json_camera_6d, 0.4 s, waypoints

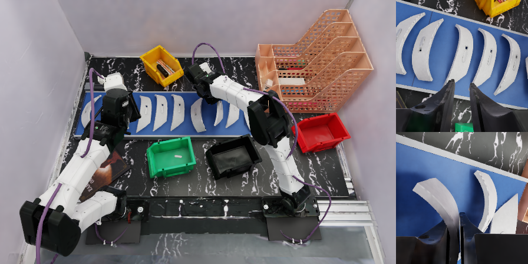R 88 -142 1075, 27 -14 95, 83 -48 -31, 4. L -230 -85 887, -9 -52 85, 97 -26 -5, 17. Camera 946, 1 -49 -87
{"right": {"position": [0.088, -0.142, 1.075], "rotation": [-0.495, -0.869, 0.013, 0.825, -0.475, -0.305], "gripper": 0.004}, "left": {"position": [-0.230, -0.085, 0.887], "rotation": [-0.244, -0.815, -0.525, 0.965, -0.256, -0.052], "gripper": 0.017}}

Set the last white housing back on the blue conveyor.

{"right": {"position": [0.090, -0.143, 1.083], "rotation": [-0.524, -0.851, 0.041, 0.798, -0.507, -0.325], "gripper": 0.000}, "left": {"position": [-0.230, -0.085, 0.887], "rotation": [-0.245, -0.815, -0.526, 0.965, -0.256, -0.053], "gripper": 0.017}}
